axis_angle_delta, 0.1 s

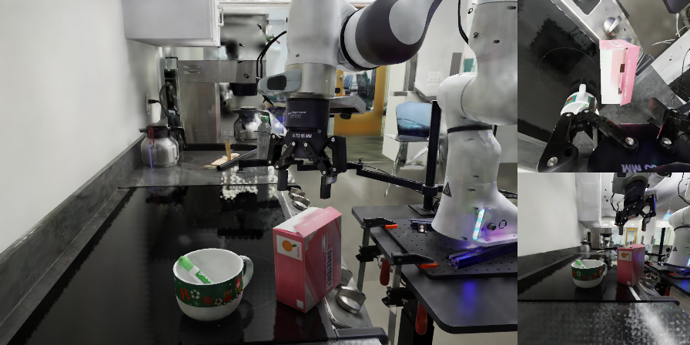R 460 223 202, 6 18 -98, -68 72 9, 88. Camera 581 823 424, -7 -96 -29, -100 7 0

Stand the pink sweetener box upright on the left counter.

position: -1.7 -1.7 0.1; rotation: -0.34 -0.94 -0.08 1.7
